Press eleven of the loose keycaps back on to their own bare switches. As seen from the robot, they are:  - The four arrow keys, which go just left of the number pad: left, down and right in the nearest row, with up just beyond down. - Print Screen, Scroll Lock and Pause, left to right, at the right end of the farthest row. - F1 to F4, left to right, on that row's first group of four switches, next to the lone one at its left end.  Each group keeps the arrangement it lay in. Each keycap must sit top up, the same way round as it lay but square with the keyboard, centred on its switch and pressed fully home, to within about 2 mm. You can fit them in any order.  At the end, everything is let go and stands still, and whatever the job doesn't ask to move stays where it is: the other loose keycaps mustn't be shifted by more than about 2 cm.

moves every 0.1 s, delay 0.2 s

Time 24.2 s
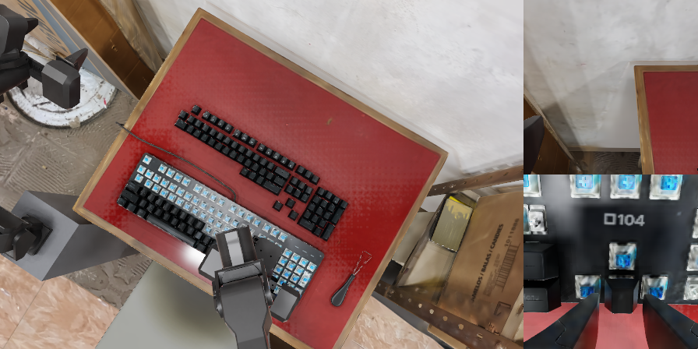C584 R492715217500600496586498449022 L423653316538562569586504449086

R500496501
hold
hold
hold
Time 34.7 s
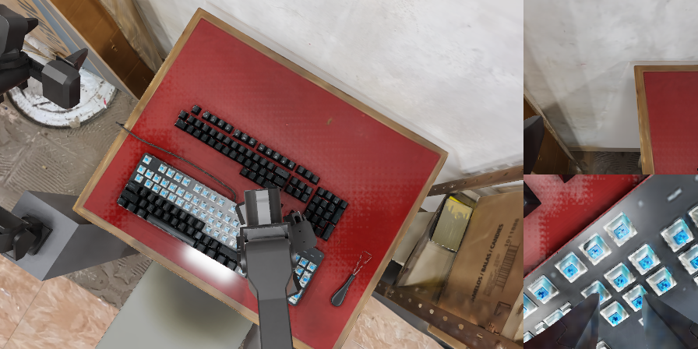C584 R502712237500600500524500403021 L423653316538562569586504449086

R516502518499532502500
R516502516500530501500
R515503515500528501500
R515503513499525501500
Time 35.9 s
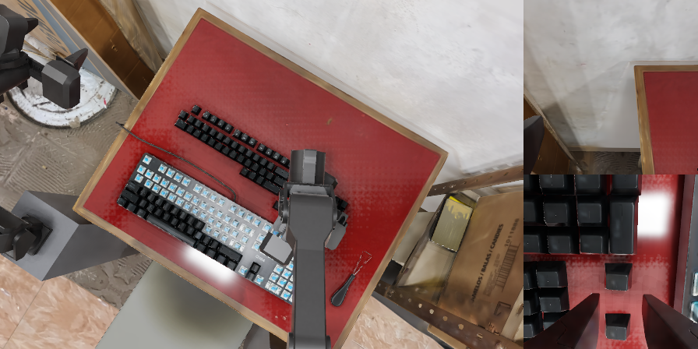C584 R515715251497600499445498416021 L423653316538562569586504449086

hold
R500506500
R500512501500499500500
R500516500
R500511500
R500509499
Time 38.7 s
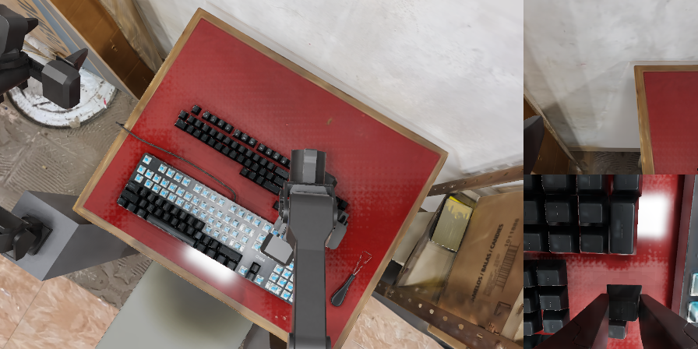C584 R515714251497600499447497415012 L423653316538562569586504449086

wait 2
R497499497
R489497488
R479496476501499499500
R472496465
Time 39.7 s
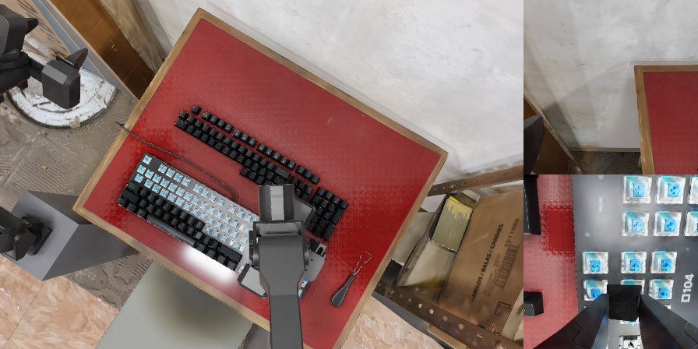C584 R503712235497600501448500414012 L423653316538562569586504449086

R488507464502499500500
R494505478
R498502491
hold
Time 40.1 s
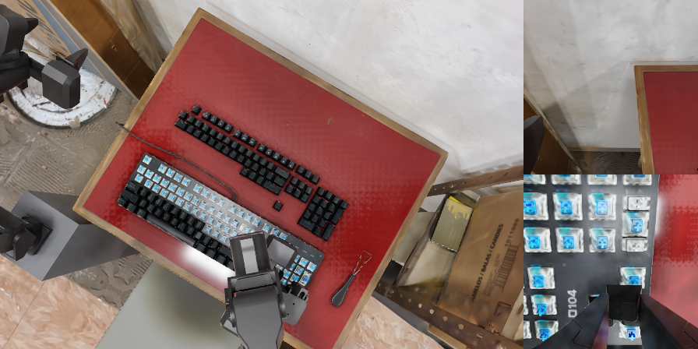C584 R497714218498600503449502414012 L423653316538562569586504449086

hold
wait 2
R500501501501501500500
R501504500501501501500
R500503500
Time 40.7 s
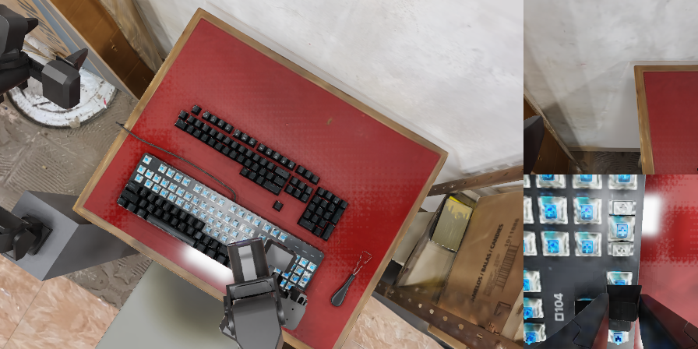C584 R497714218498600504449503414012 L423653316538562569586504449086

R500504499
R500504500
R500505501
R500504501
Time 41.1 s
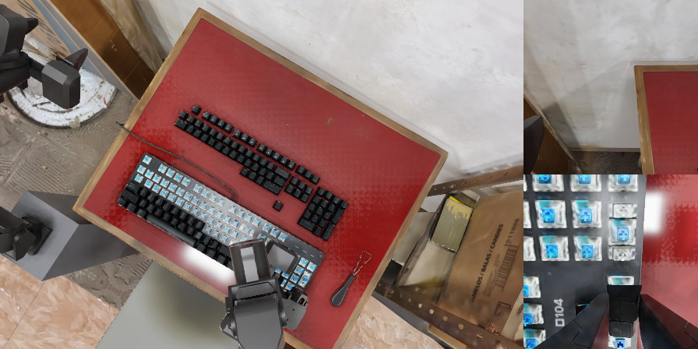C584 R497715218498600505448503415012 L423653316538562569586504449086

R500505500
R500505500
R500505500
R500505500
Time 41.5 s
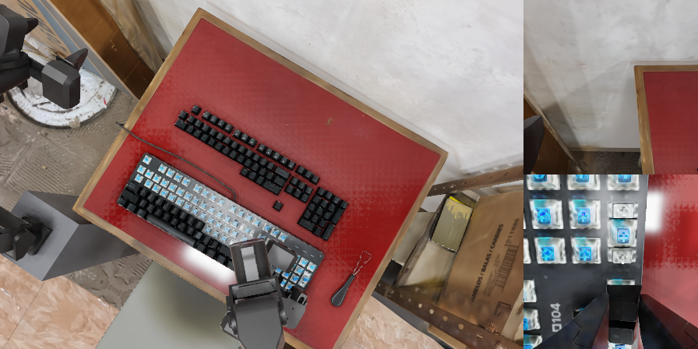C584 R497717218497600505448503415012 L423653316538562569586504449086

R500503500
hold
hold
hold
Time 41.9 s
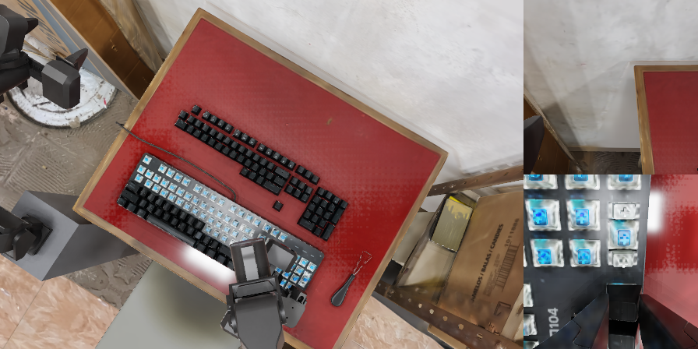C584 R497718218497600505448503415012 L423653316538562569586504449086

R500501499500500500514
R500501499500500500511
R501501500500500500506
hold
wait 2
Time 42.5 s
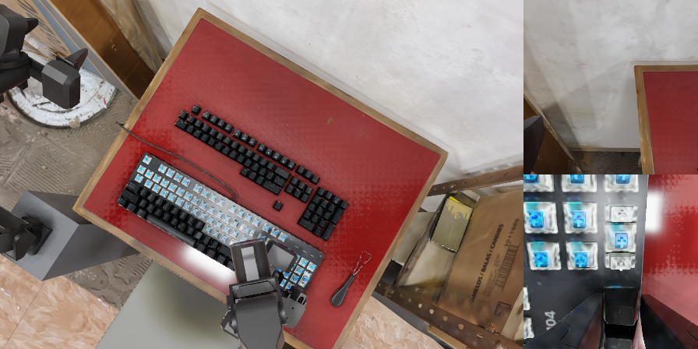C584 R497718218497600505448503415022 L423653316538562569586504449086

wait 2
R499495500
R499490499
R500486499
R500485499
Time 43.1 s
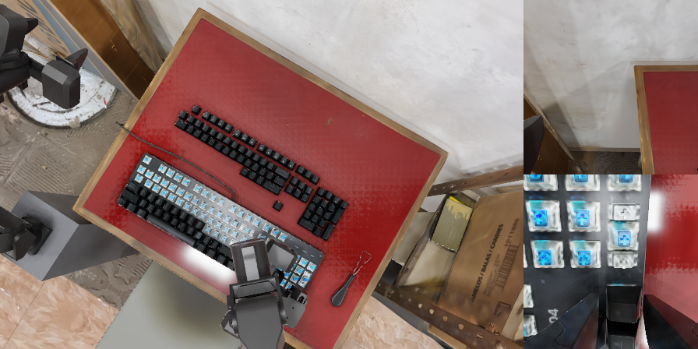C584 R497717218497600505448503415022 L423653316538562569586504449086

R500490500
R500496500
hold
hold
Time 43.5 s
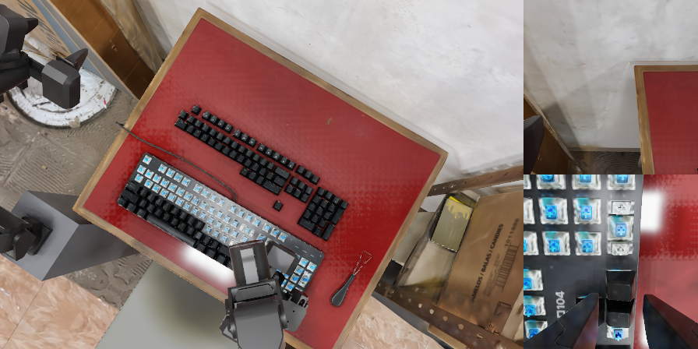C584 R497713217497600505448503415022 L423653316538562569586504449086

hold
R500499504
R501497512
R503495524
R505494534499501500500
R507495542498500500500
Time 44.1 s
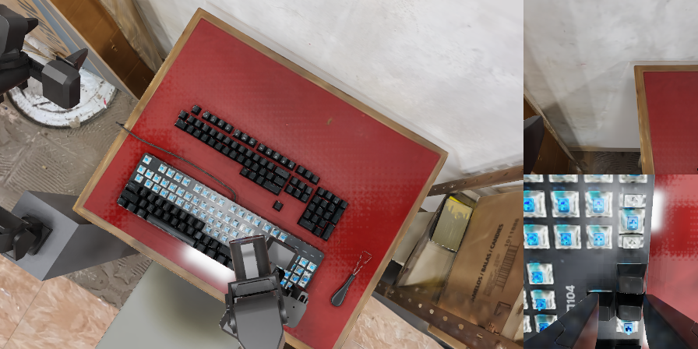C584 R497712222497600505448503415022 L423653316538562569586504449086

R510497546
R512499548498500500500
R514503546
R515506542498500500500
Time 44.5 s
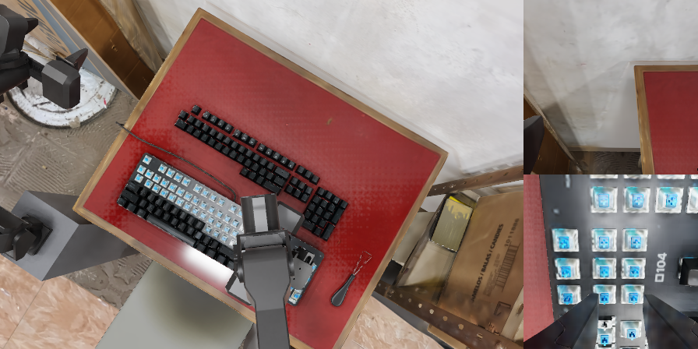C584 R501711240498600503448501415022 L423653316538562569586504449086

R514508534
R511507526498500501500
R508505516
R503502507
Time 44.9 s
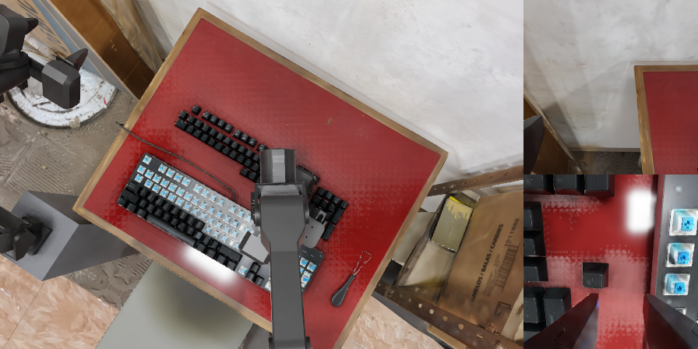C584 R506714254497600500447499415022 L423653316538562569586504449086

hold
hold
hold
hold
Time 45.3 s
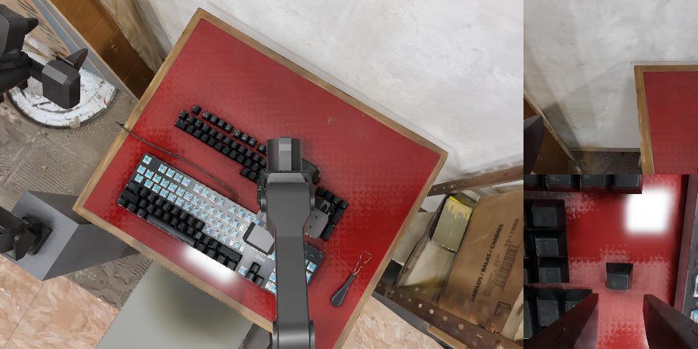C584 R507714256497600499447498415022 L423653316538562569586504449086

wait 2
R500507500
R500512500
R500516500
R499513501
R499510500
R500508500
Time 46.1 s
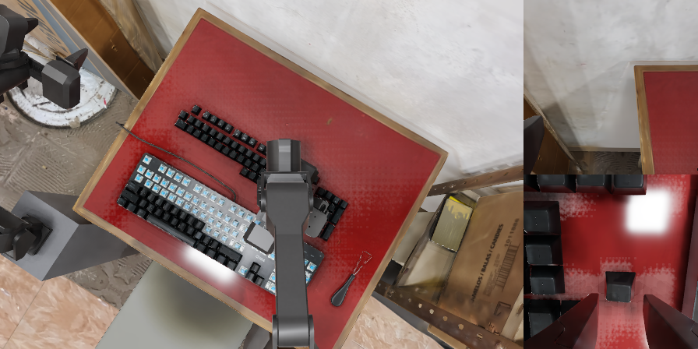C584 R507719256497600499447498415022 L423653316538562569586504449086

R500507499
R500506500
R501504500
R501503500
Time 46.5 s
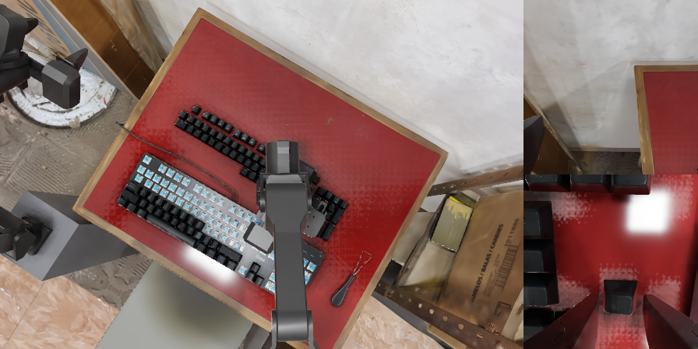C584 R506722256497600499448498415022 L423653316538562569586504449086

R500502500500501500486
R500501500500501500486
R500501500500500500495
hold
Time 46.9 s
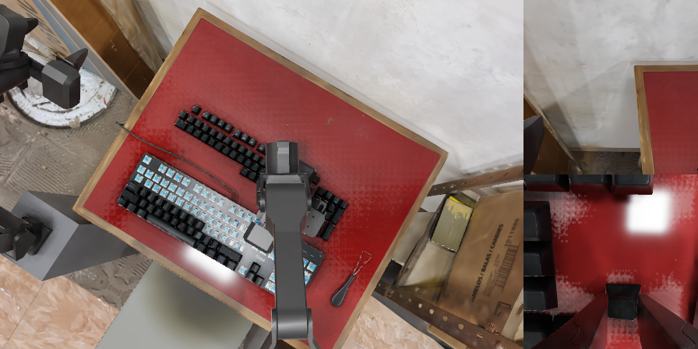C584 R506723256497600499447498415012 L423653316538562569586504449086

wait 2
R500495500500500500505
R500491499
R500486500
R500485501
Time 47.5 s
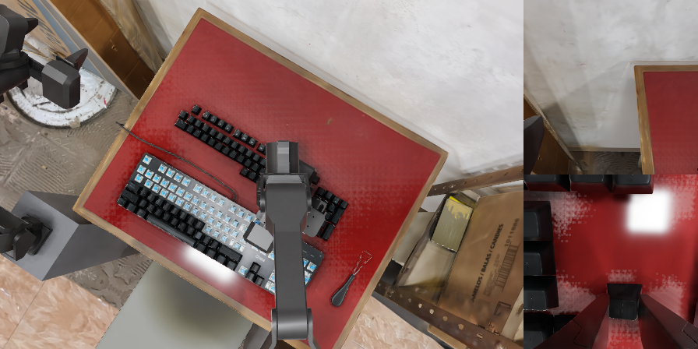C584 R506721256497600499447498415012 L423653316538562569586504449086

R500490501
R500491501
R500487501
R500484501
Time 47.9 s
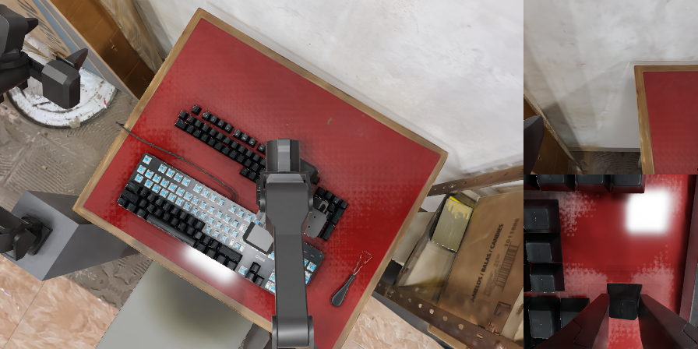C584 R506717256497600499447498415012 L423653316538562569586504449086

R500490500
R500496501
hold
hold
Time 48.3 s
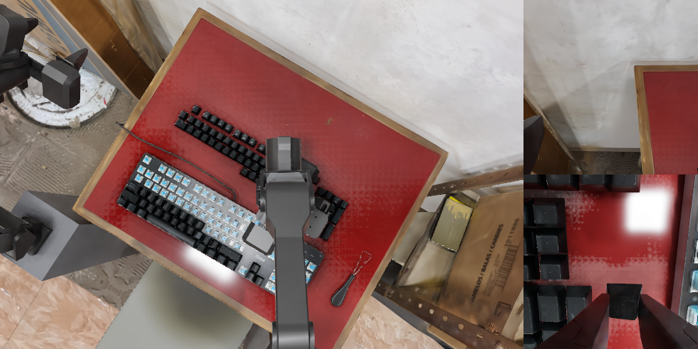C584 R506713256497600499447498415012 L423653316538562569586504449086

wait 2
R497499497
R488497488
R478497475501500499500
R471497464
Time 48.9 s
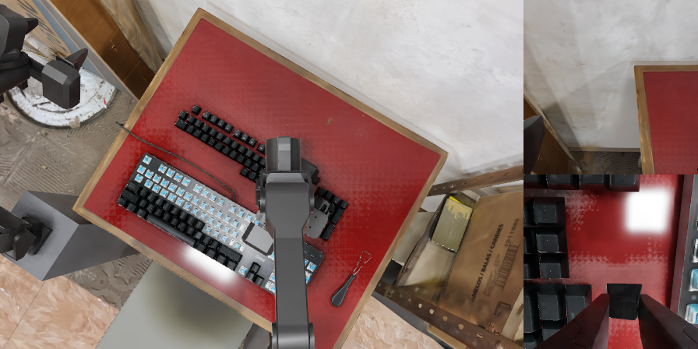C584 R505713254497600500447498415012 L423653316538562569586504449086

R470499456501499499500
R472501451
R476505450502499499500
R483507454
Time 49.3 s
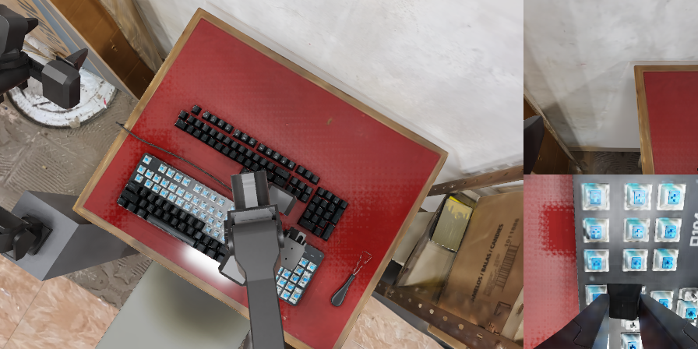C584 R493711238498600501448500414012 L423653316538562569586504449086

R489507463
R494504477
R498501490
hold
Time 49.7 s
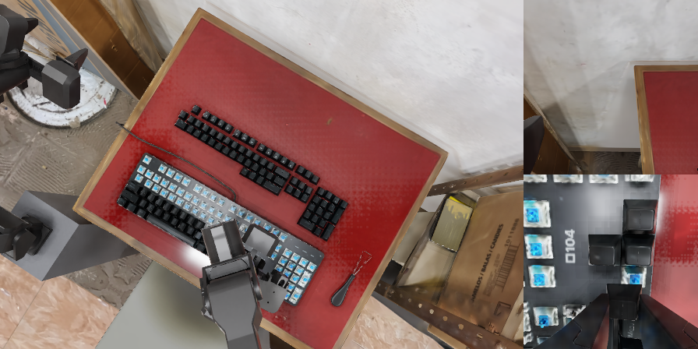C584 R488714223499600503449502414012 L423653316538562569586504449086

hold
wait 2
R500502500501500501500
R500504501
R500505501
